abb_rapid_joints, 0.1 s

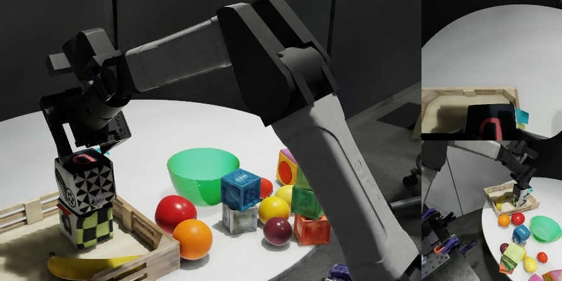R joints -10 127 104 -15 8 7, 579 -121 174, 74 -28 -61, -36 -93 -1, 74. Camera -28 484 570, 46 -79 -41, -86 -50 0
MoveAbsJ [-9.9,126.7,103.8,-15.0,8.4,7.3], vmax, fine, tool0;
g_MoveTo 74.0;

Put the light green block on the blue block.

MoveAbsJ [-10.3,123.4,106.0,-18.5,8.9,7.8], vmax, fine, tool0;
